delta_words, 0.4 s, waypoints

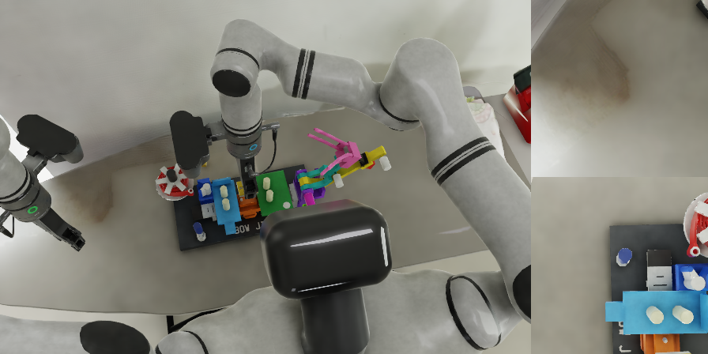R -34 745 386, 0 100 0, -23 0 97, 29. L -340 737 278, 0 100 0, 88 0 -48, 33. Camera 870, 0 88 48, 100 0 0

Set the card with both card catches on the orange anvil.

R left 2 down 16 away 2 tipaway 0 close 29 L right 0 tipaway 0 open 1
